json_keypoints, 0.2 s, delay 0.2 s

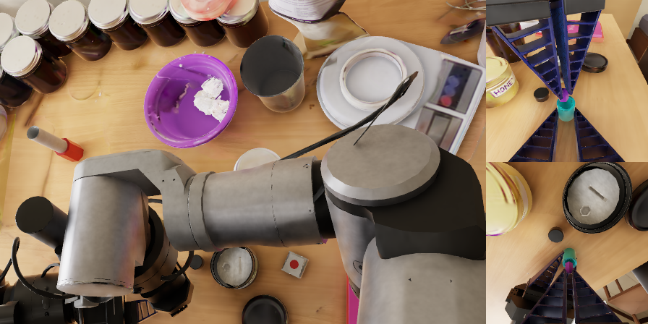R 170 105 53, -11 12 -99, -74 -67 0, 10. L 165 114 13, 20 -92 -35, -98 -21 0, 22. Camera 163 -205 740, 26 30 -92, 9 -95 -28
{"right": {"points": [183.3, 90.7, 171.5, 180.9, 115.5, 53.2, 158.6, 95.3, 53.2]}, "left": {"points": [140.7, 223.8, 54.7, 144.2, 109.4, 13.1, 185.2, 118.3, 12.9]}}

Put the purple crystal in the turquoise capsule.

{"right": {"points": [180.0, 92.4, 168.6, 173.5, 114.2, 50.4, 158.7, 100.7, 50.4]}, "left": {"points": [140.7, 223.8, 54.6, 154.9, 111.7, 13.0, 174.4, 116.0, 13.0]}}
